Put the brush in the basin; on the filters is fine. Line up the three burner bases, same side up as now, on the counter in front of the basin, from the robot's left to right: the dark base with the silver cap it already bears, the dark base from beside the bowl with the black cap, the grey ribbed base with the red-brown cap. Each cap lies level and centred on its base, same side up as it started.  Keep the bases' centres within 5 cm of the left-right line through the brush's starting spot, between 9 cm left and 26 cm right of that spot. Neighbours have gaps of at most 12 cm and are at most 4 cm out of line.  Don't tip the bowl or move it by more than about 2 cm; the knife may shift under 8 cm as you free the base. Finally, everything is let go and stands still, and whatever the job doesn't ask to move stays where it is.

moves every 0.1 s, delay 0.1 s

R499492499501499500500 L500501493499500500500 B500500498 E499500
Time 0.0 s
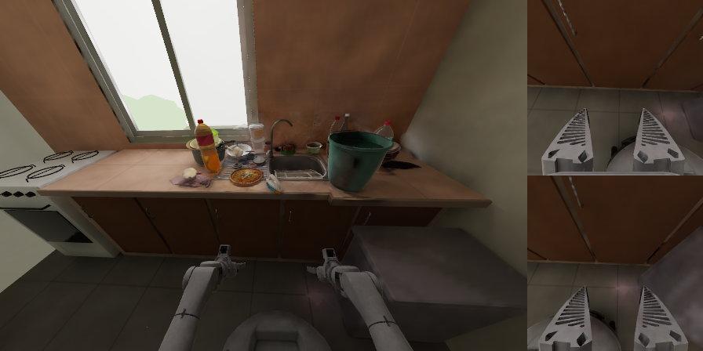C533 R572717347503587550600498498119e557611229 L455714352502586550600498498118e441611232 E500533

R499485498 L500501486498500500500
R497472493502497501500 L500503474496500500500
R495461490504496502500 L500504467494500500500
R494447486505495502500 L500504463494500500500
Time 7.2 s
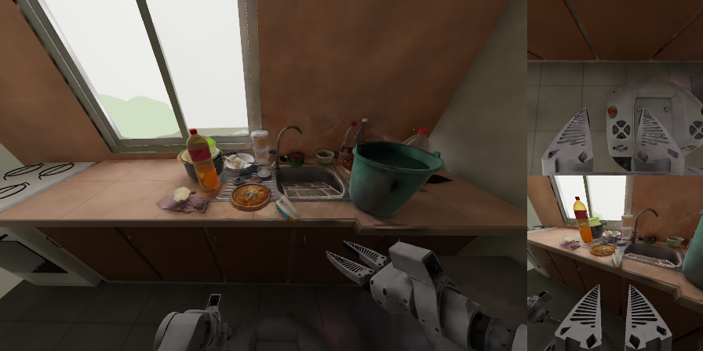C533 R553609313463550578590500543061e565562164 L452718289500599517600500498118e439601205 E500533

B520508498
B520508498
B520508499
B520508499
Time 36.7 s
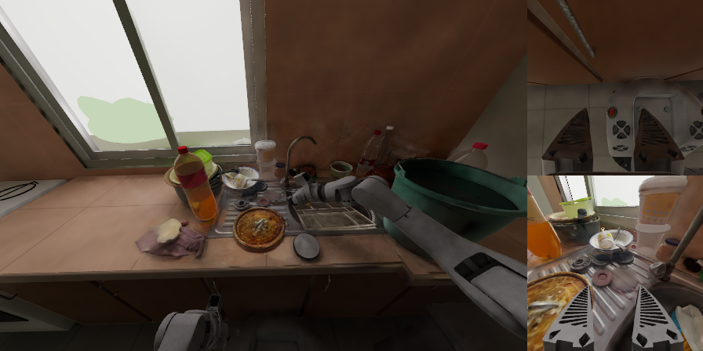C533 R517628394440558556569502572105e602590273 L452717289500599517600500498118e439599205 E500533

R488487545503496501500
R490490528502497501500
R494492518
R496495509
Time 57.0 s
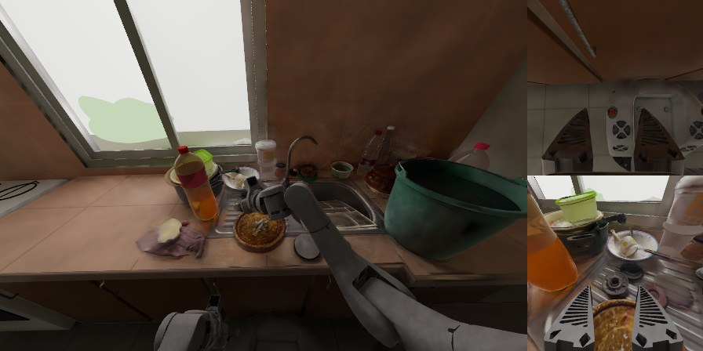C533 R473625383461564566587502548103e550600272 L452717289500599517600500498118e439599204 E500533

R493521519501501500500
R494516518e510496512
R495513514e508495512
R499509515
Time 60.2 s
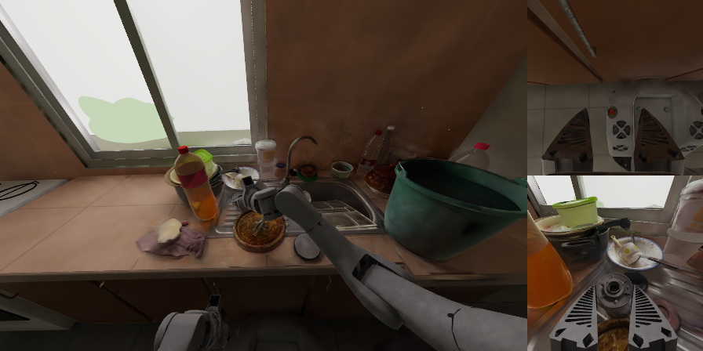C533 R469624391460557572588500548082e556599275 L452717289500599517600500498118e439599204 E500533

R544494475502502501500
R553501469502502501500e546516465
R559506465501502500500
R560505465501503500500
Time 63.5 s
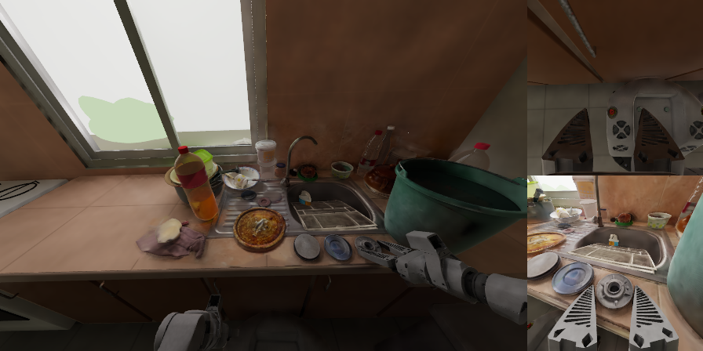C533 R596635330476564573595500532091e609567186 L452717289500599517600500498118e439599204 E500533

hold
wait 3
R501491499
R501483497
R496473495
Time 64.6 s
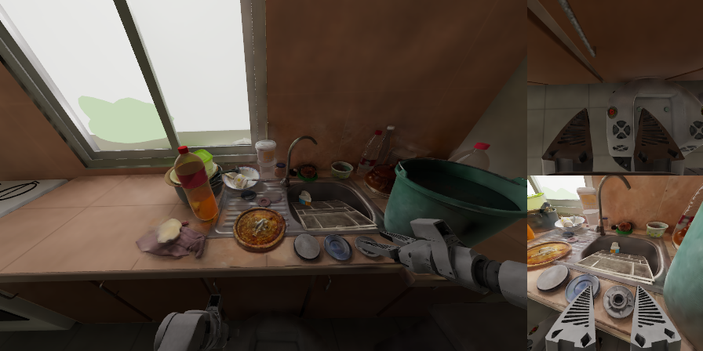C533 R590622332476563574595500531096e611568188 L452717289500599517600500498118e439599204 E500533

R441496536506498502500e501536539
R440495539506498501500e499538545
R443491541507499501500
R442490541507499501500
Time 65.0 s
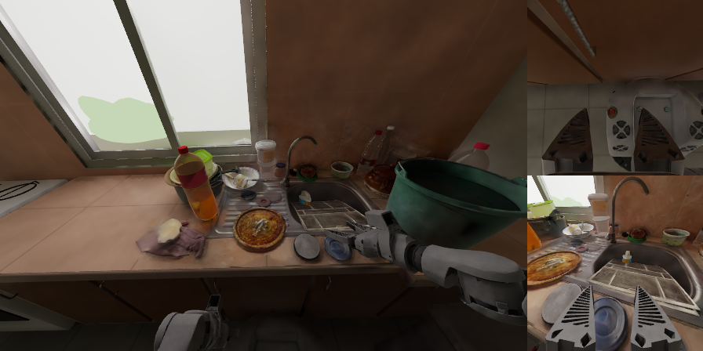C533 R566623346472558577594501533096e611581202 L452717289500599517600500498118e439599204 E500533

R443491541506499501500
R445490543507499501500
R445490543507499501500
R446489543505502501500
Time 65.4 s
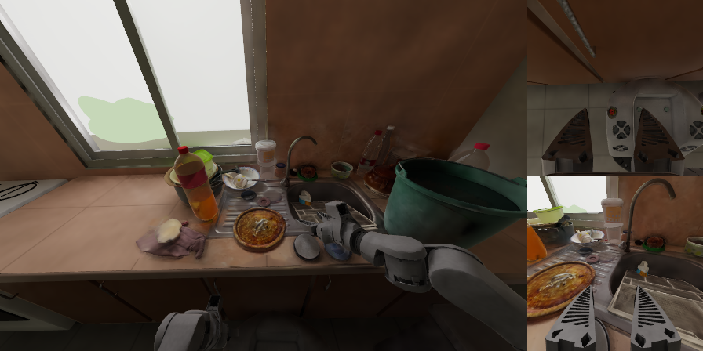C533 R543624358470554579594501535096e608592221 L452717289500599517600500498118e439599204 E500533

R445489543503504500500e441536556
R442488542502506501500e425531554
R438490539500507501500
R436492536498507501500
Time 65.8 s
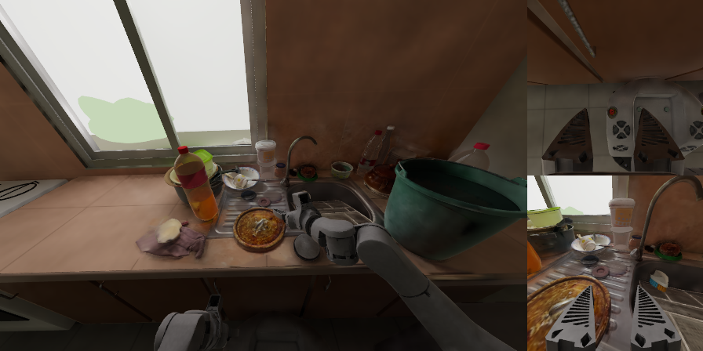C533 R518624375475552582596500529096e584606244 L452717289500599517600500498118e439599204 E500533

R436492536498506502500
R437493533498506502500
R439495531498506501500e420482520
R448495525498505501500e430479511
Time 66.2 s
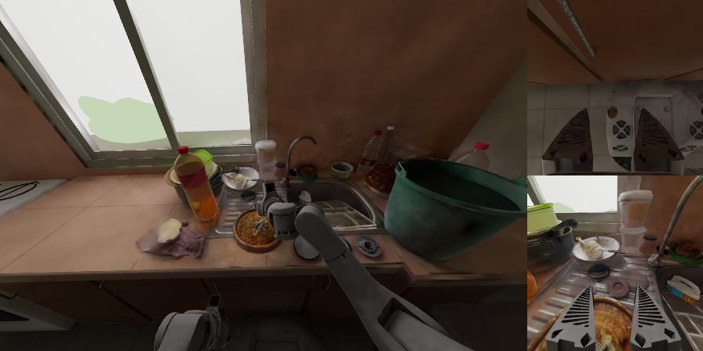C533 R497625387482555581598501521096e558606259 L452717289500599517600500498118e439599204 E500533

R450498513497503502500
R467497510
R480496508
R492497504e486493499
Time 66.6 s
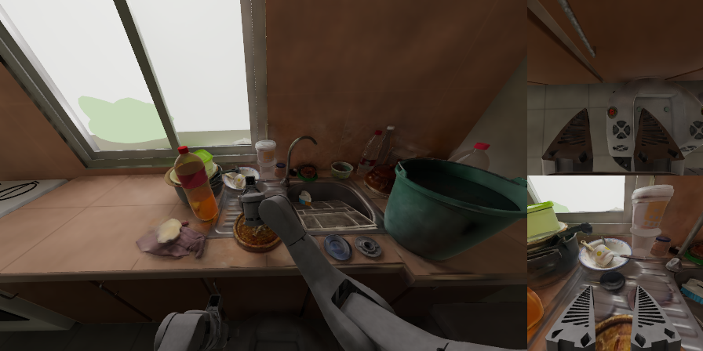C533 R479624396486557581599502516096e537599264 L452717289500599517600500498118e439599204 E500533

R496497501e489496496
R497502497
R499502498
R500502499
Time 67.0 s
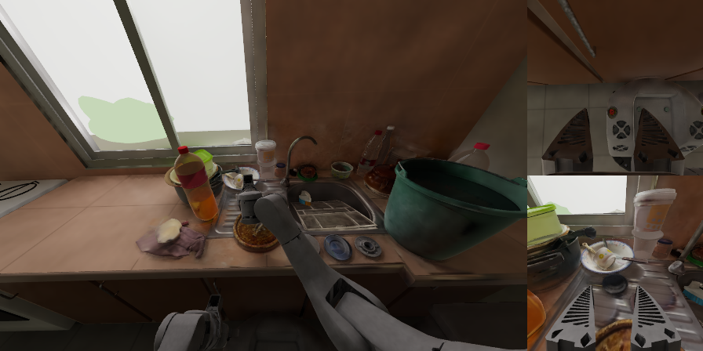C533 R478623397486556582599502516096e534597264 L452717289500599517600500498118e439599204 E500533

R500502499
R500502499
hold
hold
hold
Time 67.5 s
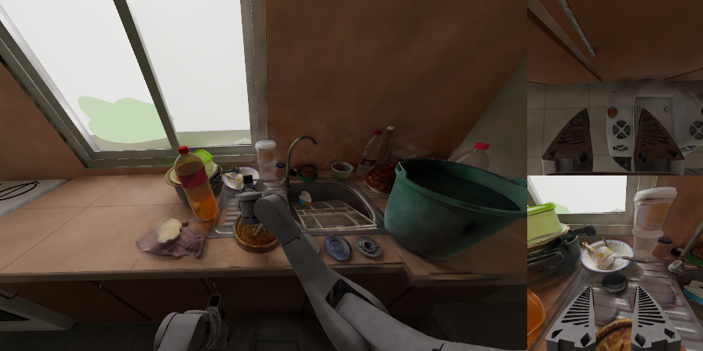C533 R478623396486556581599502515096e534597264 L452717289500599517600500498118e439599204 E500533

hold
R499506505
R498511510
R498516518500501500500
R497520523
R497516523
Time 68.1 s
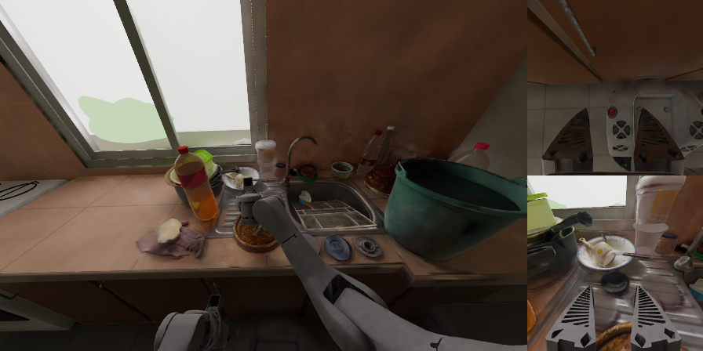C533 R477630401486558581599503515096e534596266 L452717289500599517600500498118e439599204 E500533

R497511522
R497506520
R496503518
R497499511
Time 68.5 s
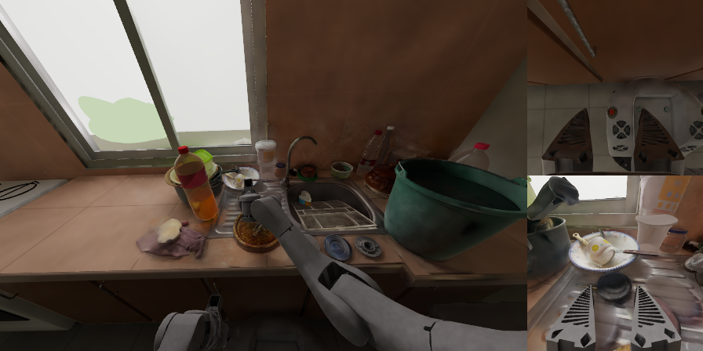C533 R476637408487558581599502515096e534594271 L452717289500599517600500498118e439599204 E500533

R499496505
R499496502
R499496502
R500497502
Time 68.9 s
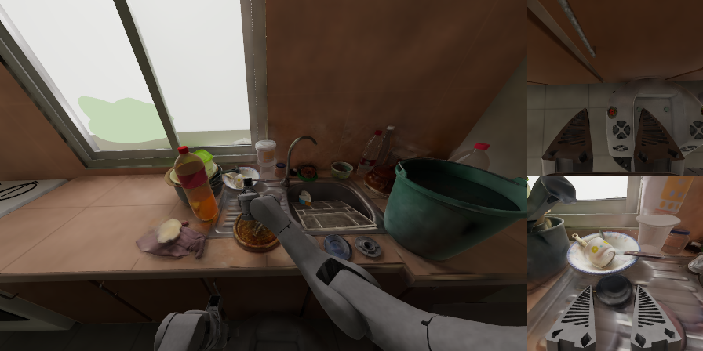C533 R476637410487557581599502515096e533593273 L452717289500599517600500498118e439599204 E500533

hold
hold
R500501500
R500502500
R500502500
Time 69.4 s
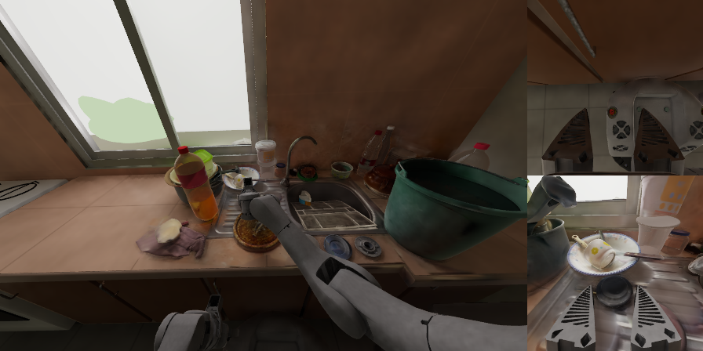C533 R475636411487557581599502515096e533593273 L452717289500599517600500498118e439599204 E500533

R500503500
R500503499
R500502499
R500503499e506501504
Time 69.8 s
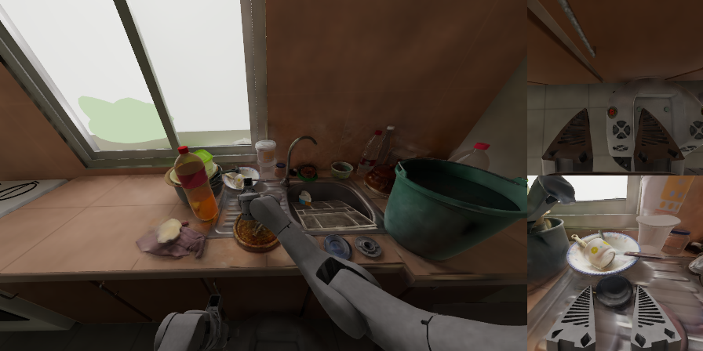C533 R475637411487557581599503515096e534593273 L452717289500599517600500498118e439599204 E500533

R500504499e507501504
R500500500
R500500500
hold
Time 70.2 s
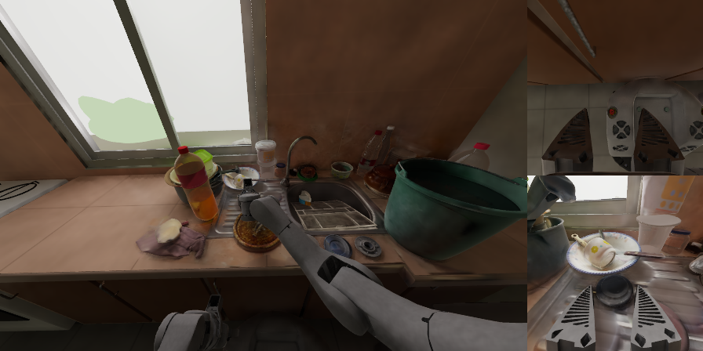C533 R475637411487557581599502515096e535593274 L452717289500599517600500498118e439599204 E500533

hold
R499501498
R500500497
R500500498499499501495
R501502498499500500495
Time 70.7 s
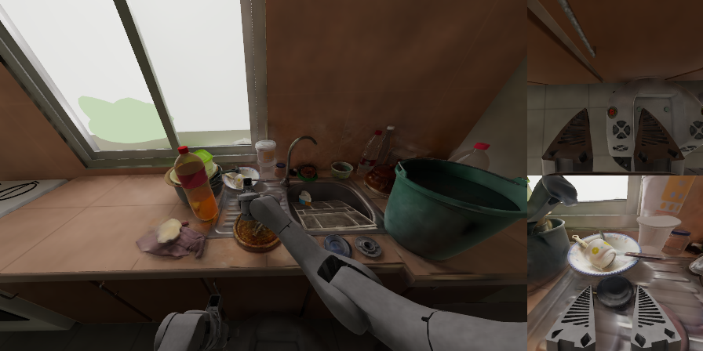C533 R475636411487557581599502515096e535593274 L452717289500599517600500498118e439599204 E500533

R502502499500500500495
R502502500500500500495
R501501500500500500495
R500500500500500500495
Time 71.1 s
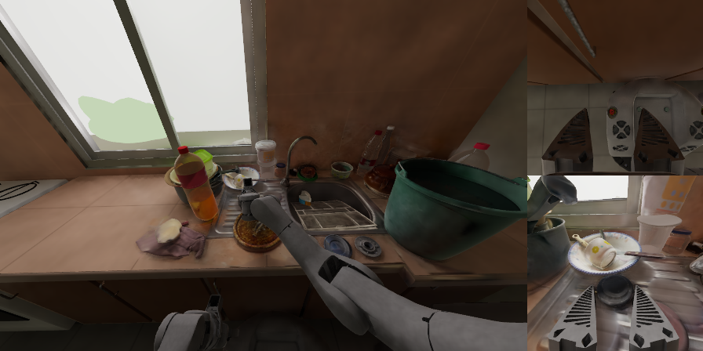C533 R475637410486557581599503515087e535593274 L452717289500599517600500498118e439599204 E500533

R500500500500500500495
R501501500500500500495
R501501500500500500495
R500500500500500500495
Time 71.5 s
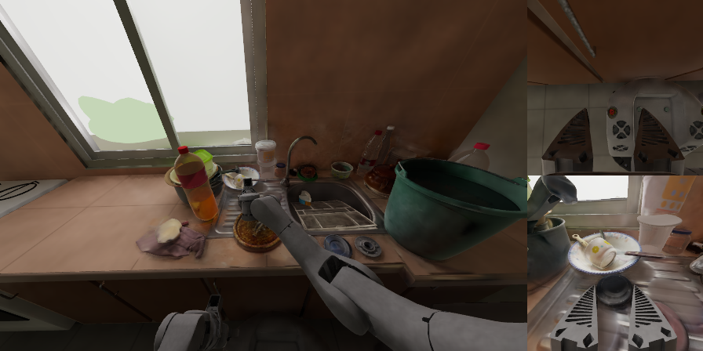C533 R475637410486557581599503515080e535593274 L452717289500599517600500498118e439599204 E500533

R500500500500500500495
R500500500500500500495
R500500500500500500508
hold
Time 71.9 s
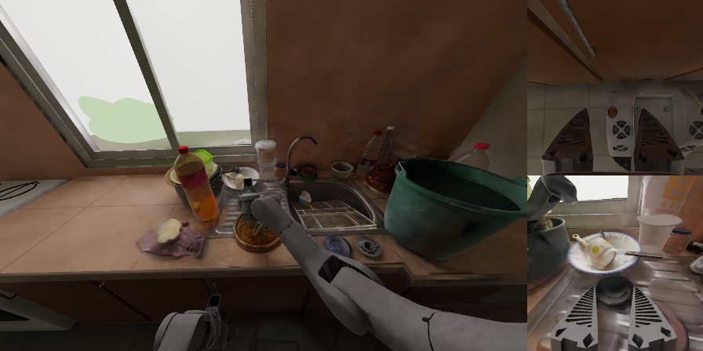C533 R475637410486557581599503515080e535594274 L452717289500599517600500498118e439599204 E500533

hold
hold
R501497495
R501495490
R503491485
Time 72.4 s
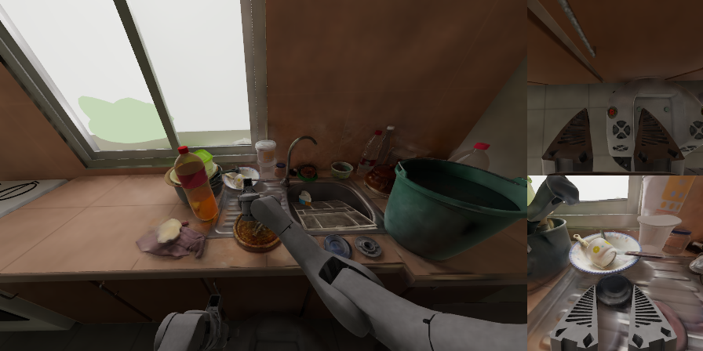C533 R475636410486557581599503516080e535594273 L452717289500599517600500498118e439599204 E500533

R503489481
R502479480
R503470480
R509469478
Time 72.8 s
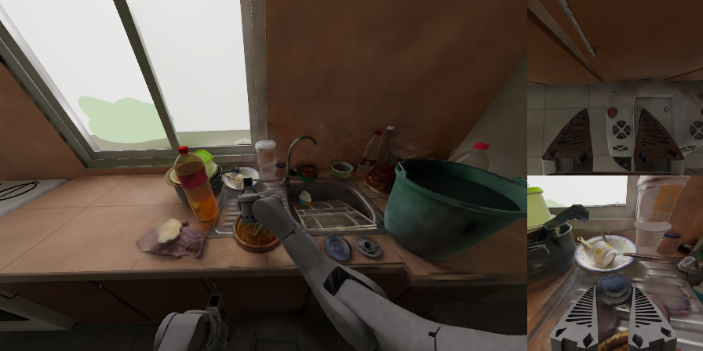C533 R477629402486557581599502515080e536597268 L452717289500599517600500498118e439599204 E500533

R515473474500498501500e498507478
R531486467501497500500e513517468
R542497461502496500500
R551504459502495500500
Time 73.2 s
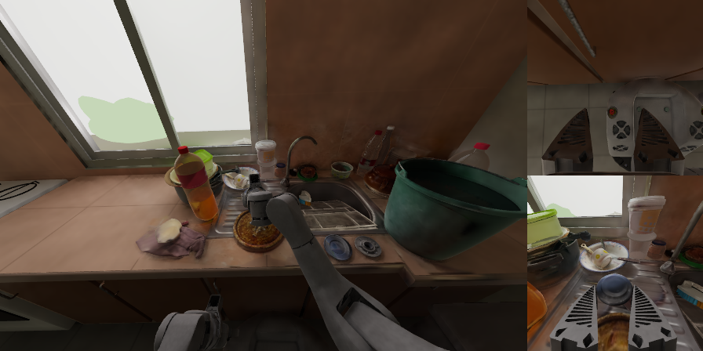C533 R486619391484555582598503518080e539601259 L452717289500599517600500498118e439599204 E500533

R553504457503495499500
R553504456503495499500e552515454
R552505456502495499500e557508452
R553505456502495499500
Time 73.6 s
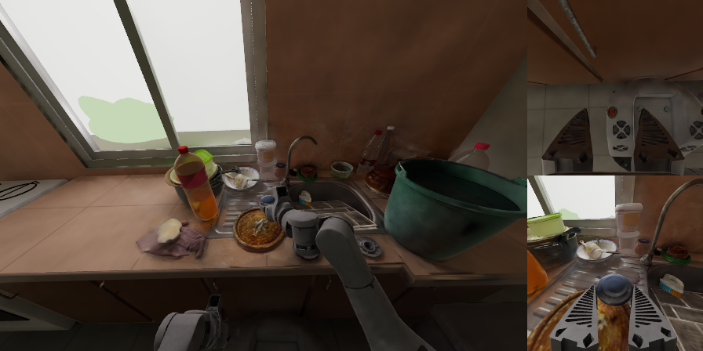C533 R504619377478552583597502524080e557608245 L452717289500599517600500498118e439599204 E500533

R551504456502495499500
R550505455501495499500
R549506454500495499500
R548507454498496499500
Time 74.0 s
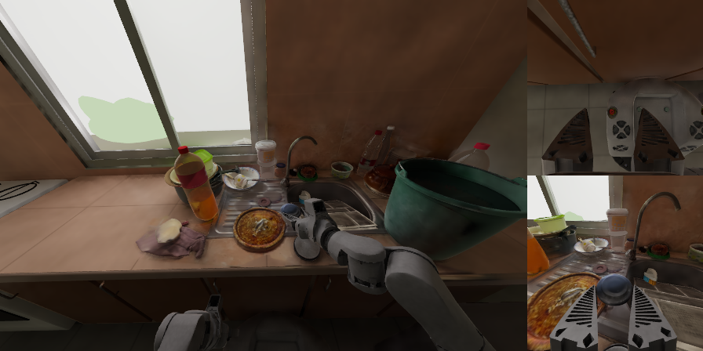C533 R531619359474548584596500529080e585603221 L452717289500599517600500498118e439599204 E500533

R546508453495496499500
R547508454493497499500
R547508455493497499500
R543508459494498499500
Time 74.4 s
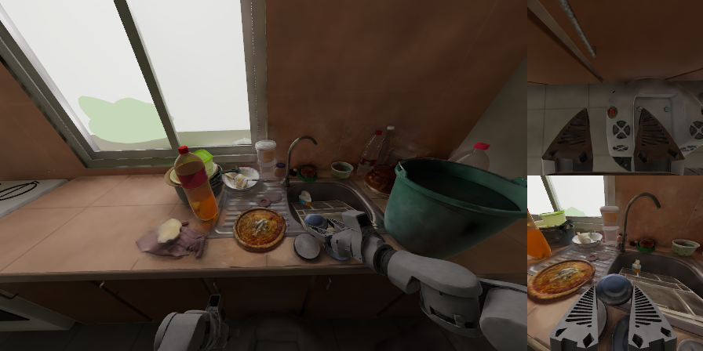C533 R553619343472552581594499533080e600588198 L452717289500599517600500498118e439599204 E500533

R539509463494499500500
R527517473496499500500
R517526481e497475476
R508524488
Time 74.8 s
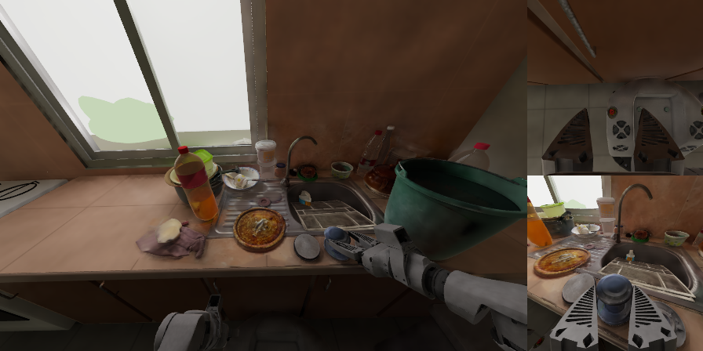C533 R567622332471557577594499535080e601574184 L452717289500599517600500498118e439599204 E500533

R502522492
R499514496
R498508498
R497503500
